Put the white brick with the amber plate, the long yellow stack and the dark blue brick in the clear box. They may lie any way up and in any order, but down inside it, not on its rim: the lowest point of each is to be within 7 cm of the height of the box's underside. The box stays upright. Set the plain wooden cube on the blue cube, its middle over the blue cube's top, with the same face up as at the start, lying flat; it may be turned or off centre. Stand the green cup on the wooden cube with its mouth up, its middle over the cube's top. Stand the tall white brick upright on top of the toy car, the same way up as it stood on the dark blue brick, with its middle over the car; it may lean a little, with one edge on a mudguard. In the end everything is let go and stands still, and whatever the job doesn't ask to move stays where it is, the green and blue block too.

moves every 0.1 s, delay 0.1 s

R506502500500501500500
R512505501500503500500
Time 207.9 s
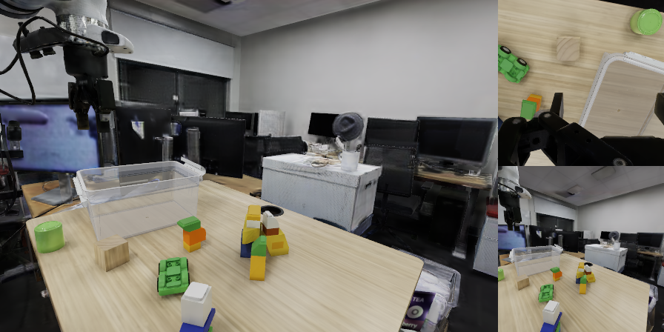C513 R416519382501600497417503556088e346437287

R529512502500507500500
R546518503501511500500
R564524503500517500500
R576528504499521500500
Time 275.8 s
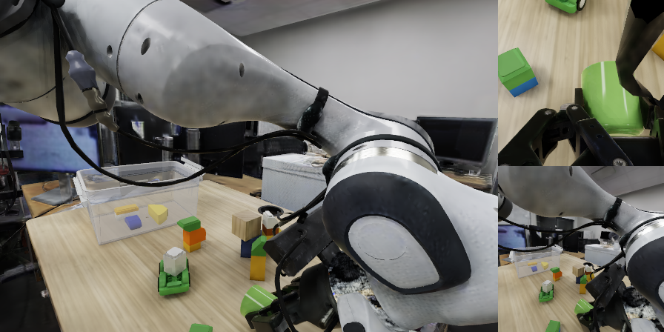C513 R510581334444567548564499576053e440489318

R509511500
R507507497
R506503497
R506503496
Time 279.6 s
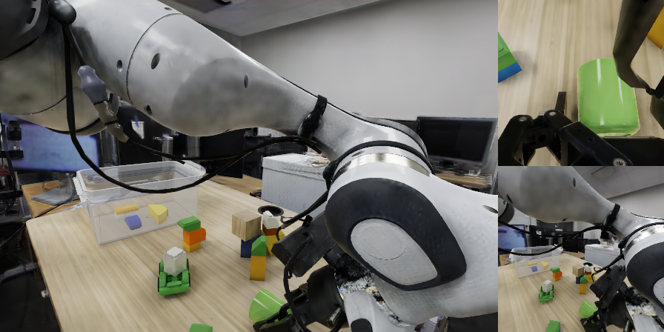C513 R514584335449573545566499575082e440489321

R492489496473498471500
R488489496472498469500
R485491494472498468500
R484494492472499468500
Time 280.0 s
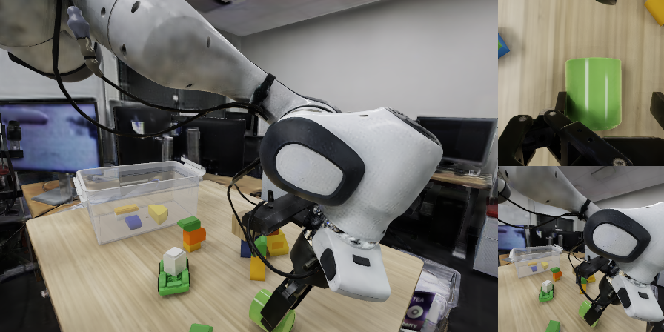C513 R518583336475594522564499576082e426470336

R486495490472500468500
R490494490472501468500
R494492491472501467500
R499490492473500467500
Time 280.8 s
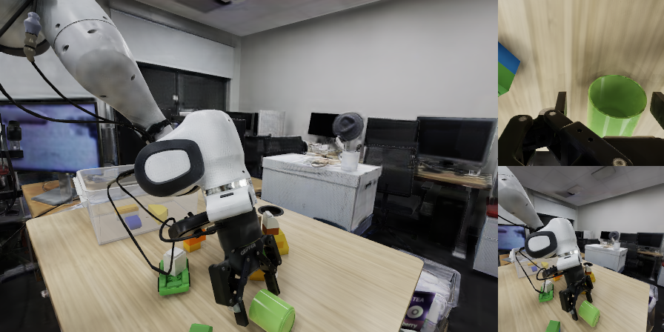C513 R510584335533590472565500576082e396460361

R522501493490500488500
R523497495494500492500
R523492498496499493500
R522489503498499494500
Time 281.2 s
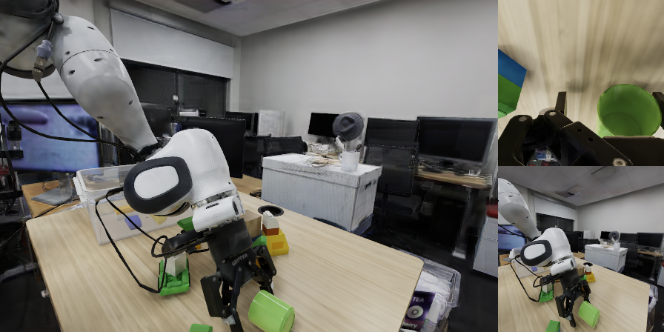C513 R510588332539584464565502576082e393467369

R521488506499499495500
R521488506499499495500
R521488506499498495500
R518490505499499496500
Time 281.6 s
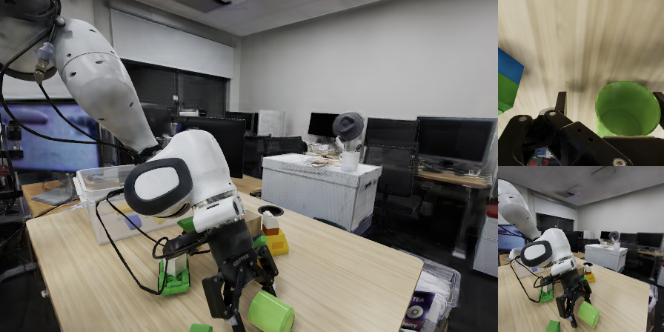C513 R511587332541583463565501576082e394468370

R512494503
R507498502
R503500500
hold
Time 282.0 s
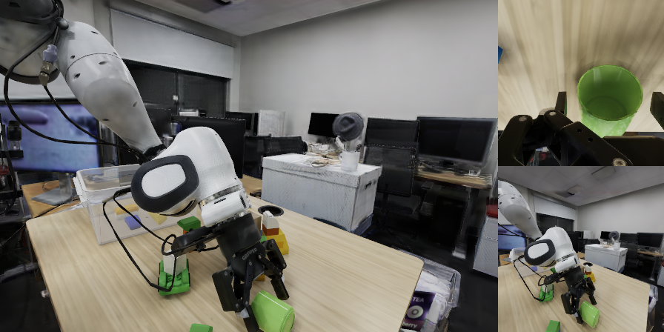C513 R515585333544582463564500577082e394469370

hold
R498500500
R498500501
R498500501
R498500501
R498500500
R498500500
R498500500
R501500497501497501460
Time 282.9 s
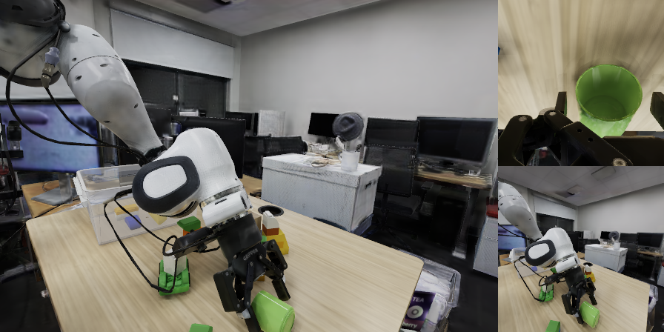C513 R516585333544581463564500577082e394470371

R504500495501494501460
R504500495501494501460
R503500496501494501460
R502500500501495501460
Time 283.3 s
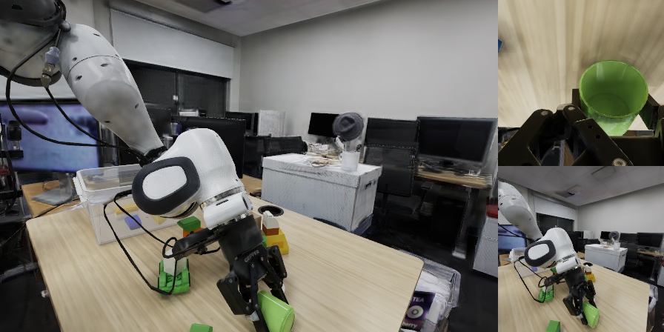C513 R516585331545581462563501577055e395470371

R501501503501495500460
R500494504502495500460
R500487504502496500460
R498470505503491503490
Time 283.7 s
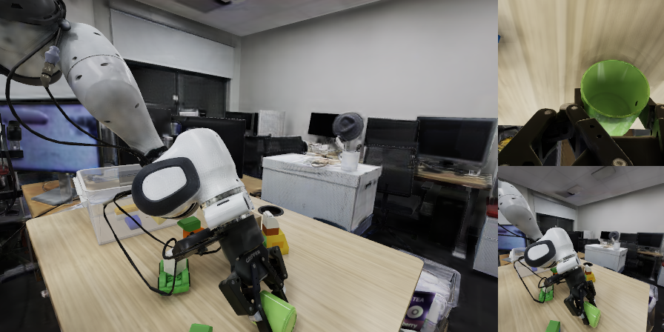C513 R517584331545581463562500578053e395469369

R497455507504486505490
R492447513506475511490
R486448520508466516490
R481455526509459521490
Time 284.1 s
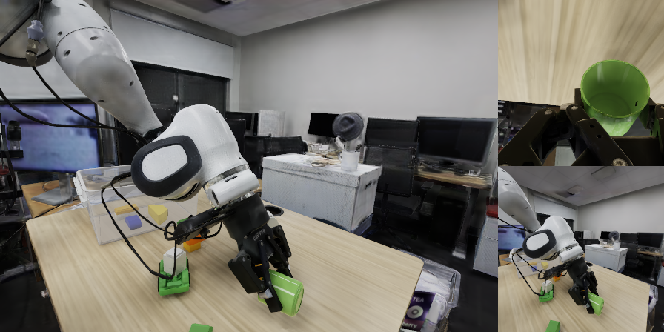C513 R519573334548583471550502587053e394460361

R481460528510455523490
R482465531509452524490
R485466532506451523490
R488470532501450522490
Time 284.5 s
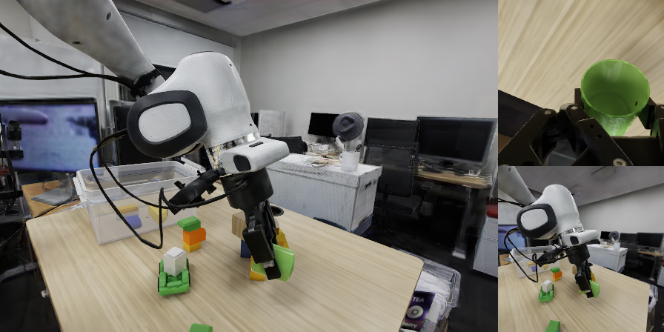C513 R515563341534594495508502600053e394444339

R490478531497450521490
R492487530493450521490
R494493528489451520490
R496497525485451519490
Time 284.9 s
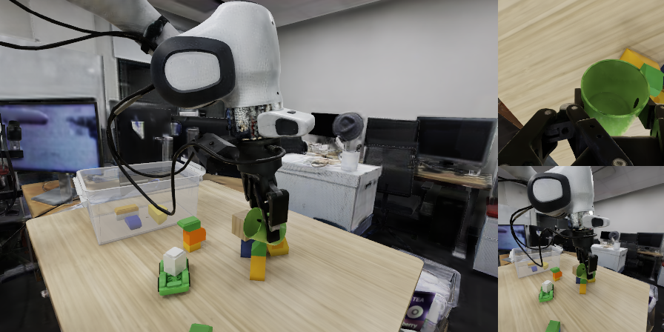C513 R511553350512599507457499590053e394441331

R499500522482451517490
R501500520479452515490
R503500518477452514490
R503497518475452511490
